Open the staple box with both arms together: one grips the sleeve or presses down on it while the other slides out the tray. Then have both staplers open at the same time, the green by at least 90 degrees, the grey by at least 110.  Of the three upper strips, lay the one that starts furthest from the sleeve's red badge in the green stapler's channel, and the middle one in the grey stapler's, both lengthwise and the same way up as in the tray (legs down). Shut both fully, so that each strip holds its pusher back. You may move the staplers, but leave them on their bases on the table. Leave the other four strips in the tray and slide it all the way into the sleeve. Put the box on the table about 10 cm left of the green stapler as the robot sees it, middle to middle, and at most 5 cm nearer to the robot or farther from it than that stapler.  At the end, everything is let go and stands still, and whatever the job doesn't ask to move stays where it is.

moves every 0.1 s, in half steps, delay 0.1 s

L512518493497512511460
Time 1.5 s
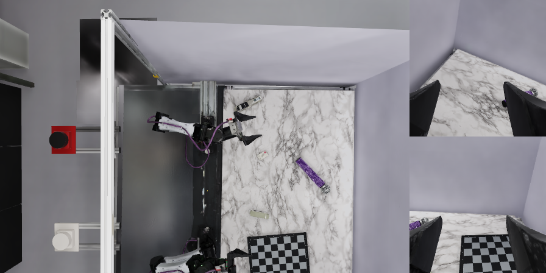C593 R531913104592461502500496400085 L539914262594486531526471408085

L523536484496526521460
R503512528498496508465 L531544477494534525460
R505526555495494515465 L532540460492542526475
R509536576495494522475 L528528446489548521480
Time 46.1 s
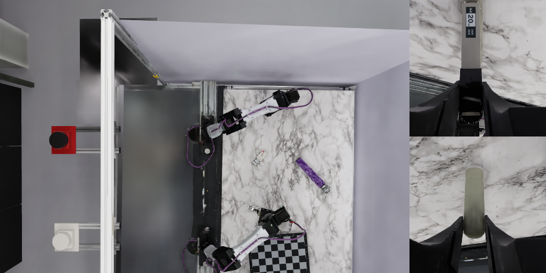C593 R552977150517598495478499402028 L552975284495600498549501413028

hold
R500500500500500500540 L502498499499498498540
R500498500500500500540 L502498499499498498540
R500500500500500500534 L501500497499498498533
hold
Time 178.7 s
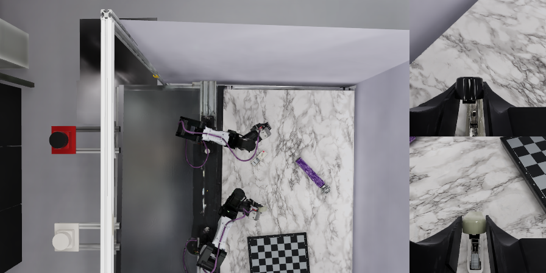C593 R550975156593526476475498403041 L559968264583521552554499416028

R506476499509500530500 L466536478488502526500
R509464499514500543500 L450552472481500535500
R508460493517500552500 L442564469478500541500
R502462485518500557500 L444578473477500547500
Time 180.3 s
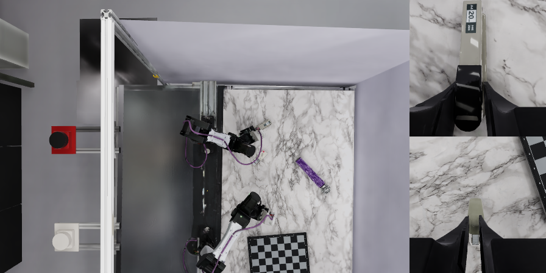C593 R552967156575563480476497403013 L543995257568556546553506415039

L523480491495500487500
L519482493496498489500
L514484496498498492500
L511488498
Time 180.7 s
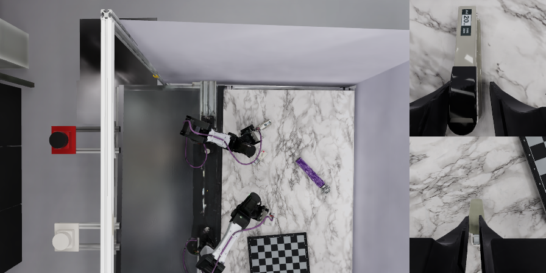C593 R552966156576563480476499403013 L545994256571555545553502415048

L503460501499500498500
L498432501498500501500
L492416502
L483436506501500509500
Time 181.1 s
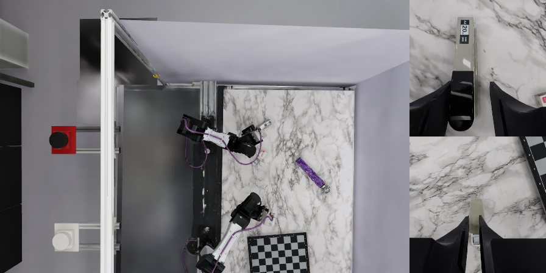C593 R552966156576563480476499403013 L548984255574551543553495415048

L458472511504500519500
L444500515505500525500
L441502514504500523500
L451496511503500517500
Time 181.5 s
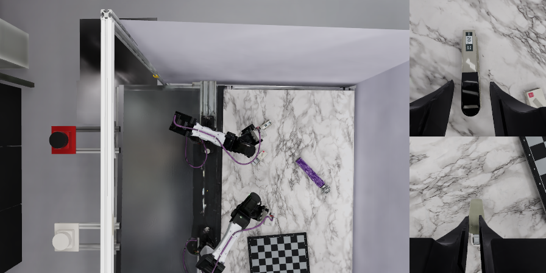C593 R552966156576563480476499403013 L545979256573553543553496415048

L458494509501500513500
L463496508503500512500
L467496508503500512500
L471494506502500511500
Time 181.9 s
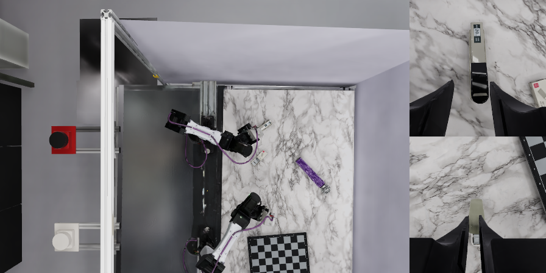C593 R552966156575563480476499403013 L540977256572555543553497415048

L472494508502500511500
L474496507503500510500
L478498506503500510500
L484500505503500510500
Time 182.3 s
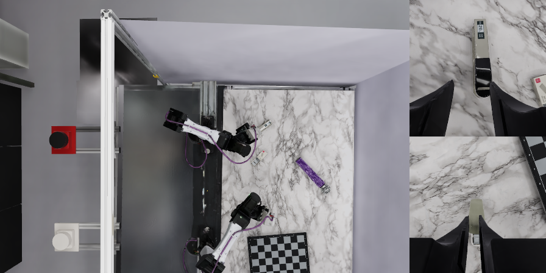C593 R552966156575563480476499403013 L538976257571556542553497415048

L488500507504500507500
L490500506503500505500
L490500506503500505500
L491500505503500505500
